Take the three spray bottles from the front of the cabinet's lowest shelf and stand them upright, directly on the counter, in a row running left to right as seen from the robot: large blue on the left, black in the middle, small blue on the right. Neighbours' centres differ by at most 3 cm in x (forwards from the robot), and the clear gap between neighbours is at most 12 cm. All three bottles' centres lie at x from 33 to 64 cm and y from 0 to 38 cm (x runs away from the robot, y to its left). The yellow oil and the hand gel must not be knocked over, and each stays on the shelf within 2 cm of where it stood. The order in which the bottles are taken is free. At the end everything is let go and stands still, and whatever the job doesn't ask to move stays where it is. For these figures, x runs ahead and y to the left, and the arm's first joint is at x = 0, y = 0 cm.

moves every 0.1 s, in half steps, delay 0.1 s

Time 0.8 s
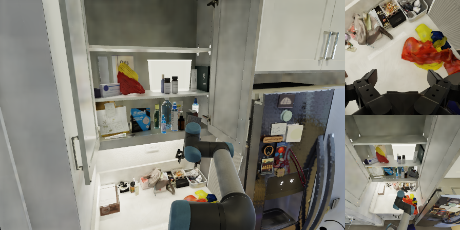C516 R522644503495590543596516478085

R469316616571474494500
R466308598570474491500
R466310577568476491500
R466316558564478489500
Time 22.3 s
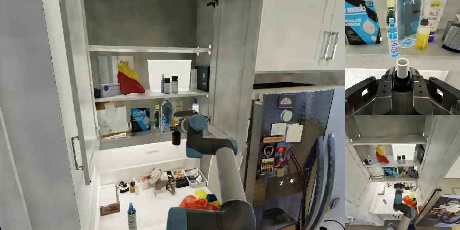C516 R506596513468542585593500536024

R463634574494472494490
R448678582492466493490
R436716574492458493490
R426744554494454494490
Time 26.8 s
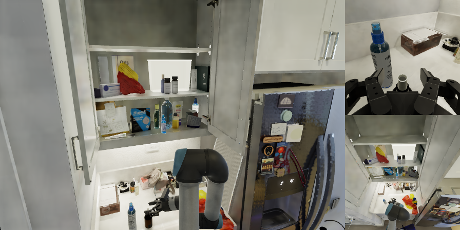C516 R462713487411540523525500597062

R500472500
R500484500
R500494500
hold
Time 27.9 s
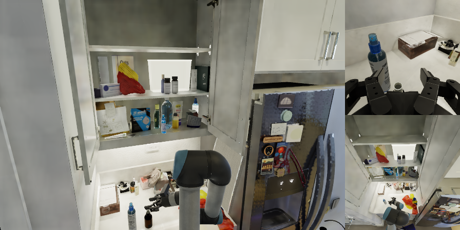C516 R463706491413542526529500596062

R540356631501544485500
R548304631504554489500
R555256615508562496500
R563220584511566506500
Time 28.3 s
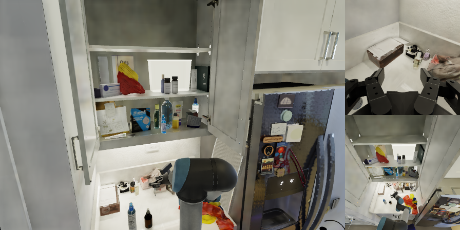C516 R471678514428548550555496583062

R568204543513564513500
R568212503515558519500
R563242474516550522500
R550296462515538519500
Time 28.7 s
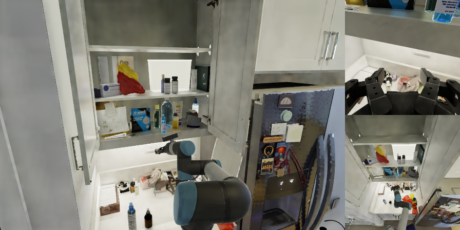C516 R483626522450537578583496555062

R531372468510524514500
R514444483504510506500
R504488495
hold
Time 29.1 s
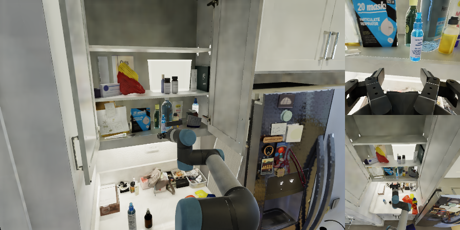C516 R488604517459529586590500543062

hold
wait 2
R499498508498502499500
R500492525490504497500
R502486547482508496500
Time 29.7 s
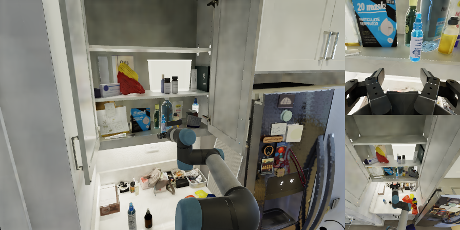C516 R488604518460530586591500542062

R503482562475510492500
R502484570471512491500
R501486568470510488500
R500490559472510489500
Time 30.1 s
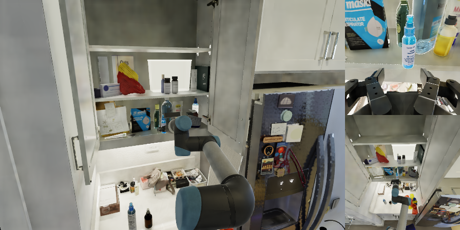C516 R489600528467545583593502536062

R498494544478508489500
R500498527486506491500
R500502513493502496500
R499502504
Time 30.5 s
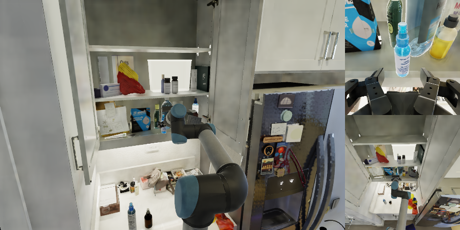C516 R489599536474557578595500531062

hold
hold
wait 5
R497500510500500500493
R494500519500500500493
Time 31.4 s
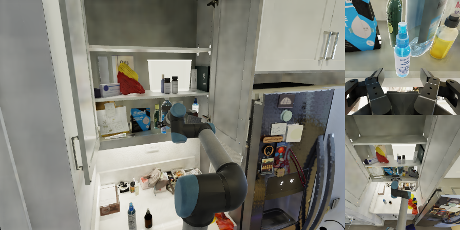C516 R489599536474558578595500532062

R492500525500500500493
R493500523
R493500521
R494500519
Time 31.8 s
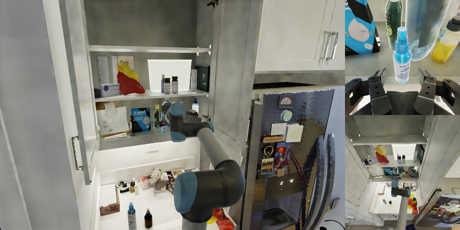C516 R488600540474558577595500532055

R494500517
R495498515
R494498513
R494498513
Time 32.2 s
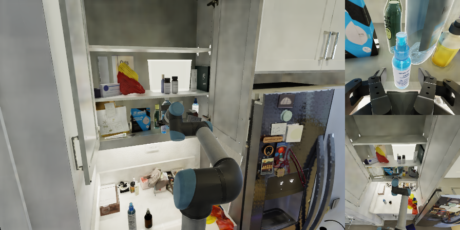C516 R487600543474558577595500532055

R495500509
R497500510502500501492
R498500508502500501492
R497500510500500500492
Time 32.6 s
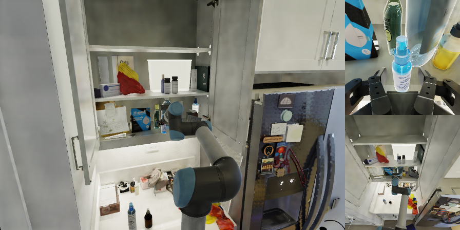C516 R486600545474557578595500532051

R496500507
R497500503500500500460
R497500501500500500460
R500500500500500500460
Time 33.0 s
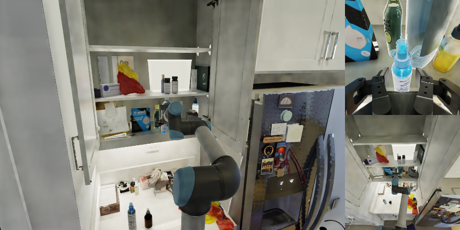C516 R486600546474558578595500532039

R500498500500500500468
R501500498500500500471
R500500500500500500471
R500500500500500500471
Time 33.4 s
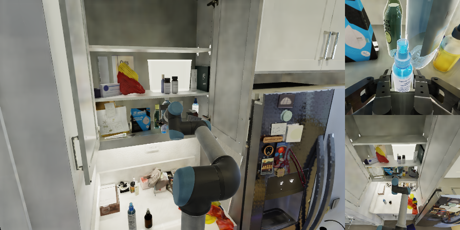C516 R486600546474558577595500532029

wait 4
R500488500
R500476500
R500478500
R500492500
hold
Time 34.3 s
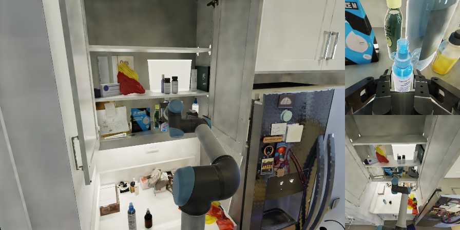C516 R486596546474558578595500532029

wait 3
R507500479
R520500425500498500490
R538504359500494500490
R544516319500492500490
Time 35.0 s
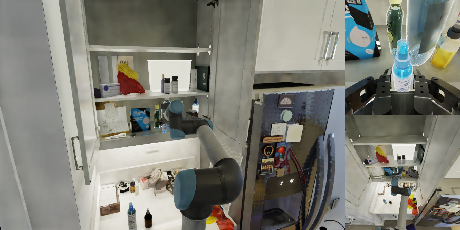C516 R488597538474558577595500533029

R538528325502492501490
R523528377
R510518442
R502504486
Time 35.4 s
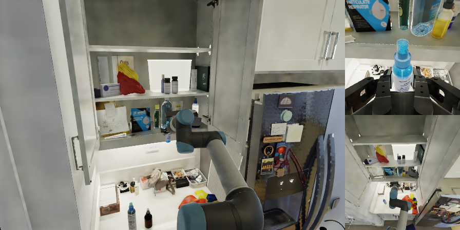C516 R493601511470557577593500536029

hold
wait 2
R499512508498498499490
R497548528495492496490
R493598554494484494490
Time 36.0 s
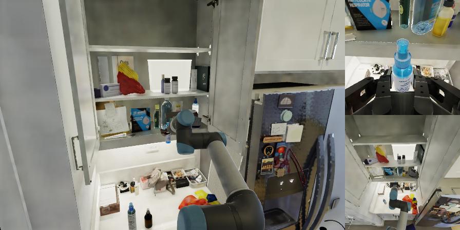C516 R493602511470558576593500537029

R490654577490476491490
R489700585489470488490
R492738582489464490490
R497766562490460492490
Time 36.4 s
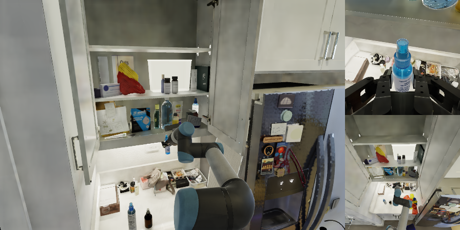C516 R491631524462564567586497551029

R500780534490456497490
R501780498494456498490
R501766465497456503490
R498742434499458508490
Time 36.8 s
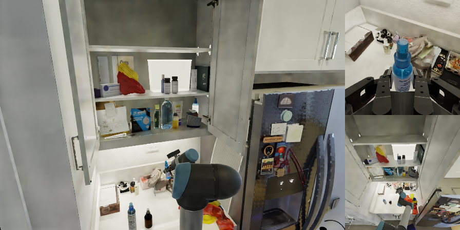C516 R491681528447568551568498573029

R494710410502460513490
R488672395506466515490
R485634390508472515490
R483596396508478515490
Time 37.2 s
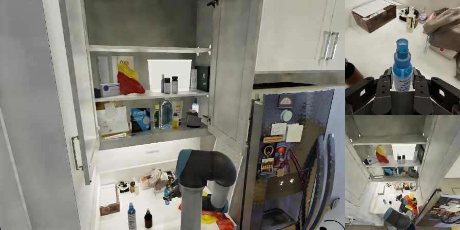C516 R489718512431562538549501587029

R483564410508482513490
R485540430507488511490
R491520457504492508490
R497508482
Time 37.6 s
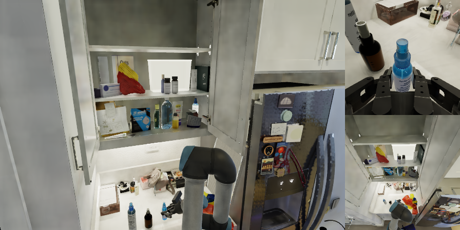C516 R486730496423555533539500592029

hold
hold
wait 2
R500508500
R500514500
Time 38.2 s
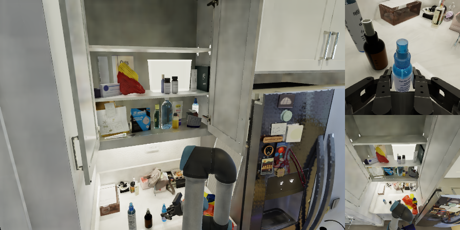C516 R486731495422554532538501592029

R501516498
R501510498
R500506500500500500518
R500502500500500500518
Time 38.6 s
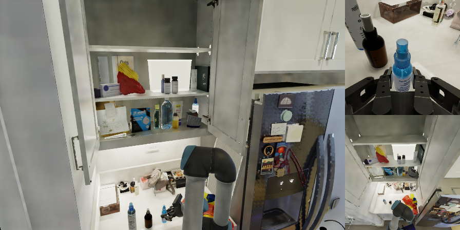C516 R486733495422554532538501592029

R500500500500500500518
R498500499500500500513
hold
hold
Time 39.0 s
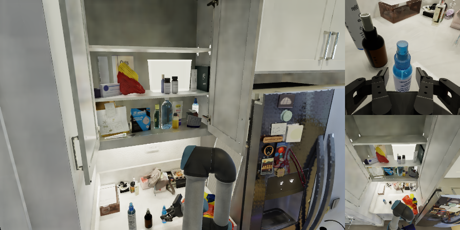C516 R486733495422554532538501592047

hold
hold
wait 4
R507490498500500500523
R512478495500500500523
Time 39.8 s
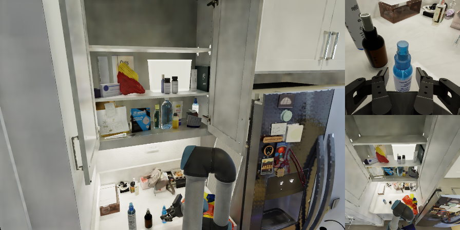C516 R486733495422554532538501592047

R515470494502500501522
R515470494502500501511
R515472494
R515470494
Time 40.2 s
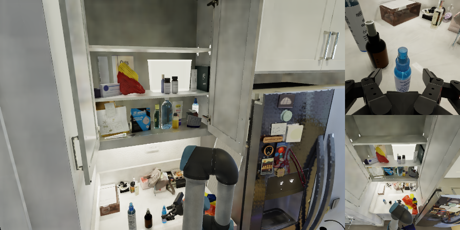C516 R489728494422554532538500592070

R515470492
R510480495
R510480495
R510478495
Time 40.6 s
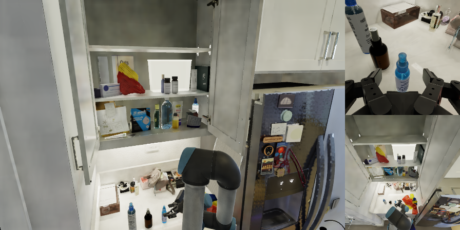C516 R491724493422554532538500592070

R515470494
R515472492
R516470495
R516470495
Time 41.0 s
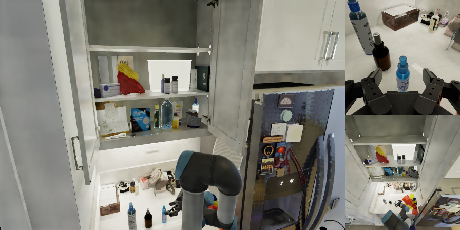C516 R493719492422554532538500592070

R516470495
R511480497
R506490500
hold
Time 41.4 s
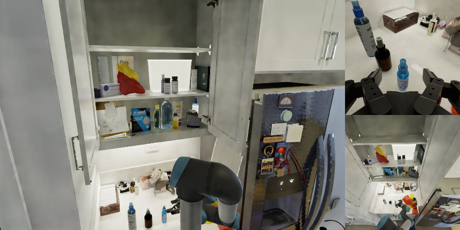C516 R495714491422554532538500592070

hold
hold
hold
hold
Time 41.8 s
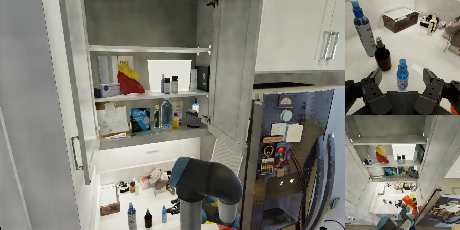C516 R495714491422554532538500592070

hold
hold
hold
hold
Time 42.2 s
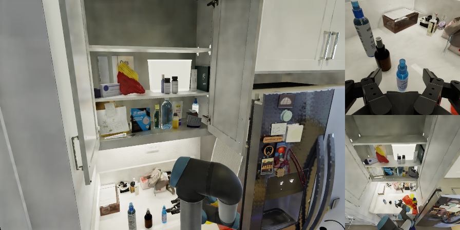C516 R496714491422553532538500592070

hold
hold
hold
hold
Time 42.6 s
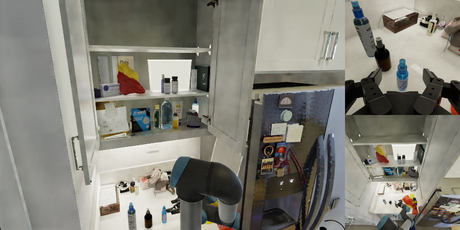C516 R496714491422553532538500592070

done
